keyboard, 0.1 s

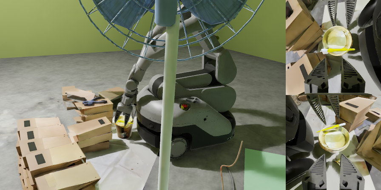R -112 824 1755, -16 86 -49, -95 0 31, 62. L -157 783 1580, -27 94 20, 95 29 -10, 61. Camera 936, 0 34 94, 100 0 0

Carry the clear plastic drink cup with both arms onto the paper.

R> d1 r1 x1 L> f1 w1
